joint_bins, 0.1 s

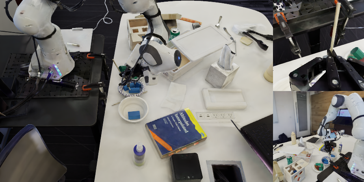R joints -11 36 -2 -125 10 111 3, 308 -34 162, -71 31 -63, 42 91 -2, 5. Camera 354 -813 1076, 2 59 -81, 100 -3 0

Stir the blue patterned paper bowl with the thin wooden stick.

129 130 129 131 130 127 130 0
